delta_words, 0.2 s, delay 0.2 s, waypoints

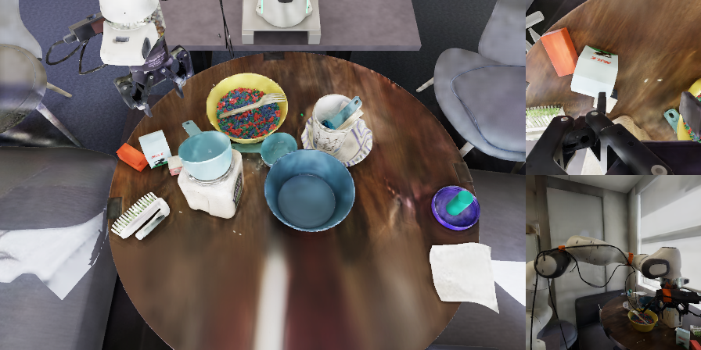R -195 671 495, 4 99 -12, 77 5 63, 71. Camera 798, 0 89 45, 100 0 0

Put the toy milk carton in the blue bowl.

R left 34 down 32 near 28 tipnear 1 cw 14 tipright 3 open 4
